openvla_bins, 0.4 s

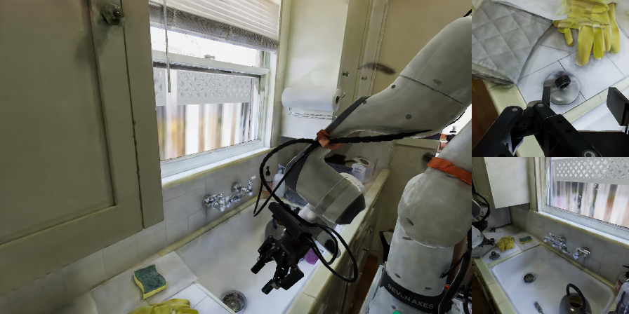R 62 313 581, -69 72 -2, -33 -30 90, 63. Camera 626, 3 -96 -29

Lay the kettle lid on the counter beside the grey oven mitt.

128 128 128 128 128 128 181
